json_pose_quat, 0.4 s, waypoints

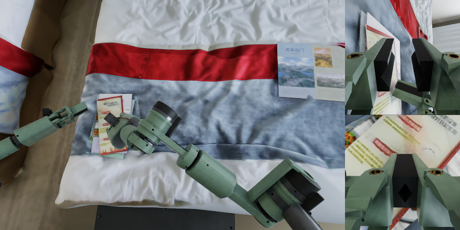R 469 180 21, 32 47 -82, 82 -57 -1, 0. L 503 286 64, 64 -71 -29, 1 -37 93, 17. Camera 302 -70 734, 27 7 -96, 7 -100 -6
{"right": {"position": [0.469, 0.180, 0.021], "rotation": [0.144, -0.847, -0.439, -0.263], "gripper": 0.000}, "left": {"position": [0.503, 0.286, 0.064], "rotation": [0.524, 0.780, 0.196, 0.279], "gripper": 0.017}}

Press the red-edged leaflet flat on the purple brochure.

{"right": {"position": [0.455, 0.126, 0.087], "rotation": [0.139, -0.848, -0.441, -0.259], "gripper": 0.040}, "left": {"position": [0.503, 0.288, 0.063], "rotation": [0.524, 0.780, 0.195, 0.280], "gripper": 0.018}}
